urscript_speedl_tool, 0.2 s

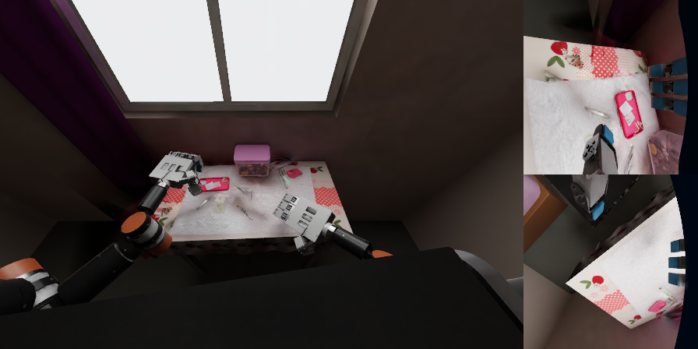R 152 632 265, 45 89 8, 24 -4 -97, 141, tips -103 -34 149, -165 -202 126, -134 -217 126, -104 -235 124. L -283 587 459, -10 99 3, -39 -7 92, 96, tips -102 50 143, -130 164 143, -101 180 142, -69 189 140. Base. Head -8 49. Camera 707, 0 75 66, 100 0 0

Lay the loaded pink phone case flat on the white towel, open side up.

halt
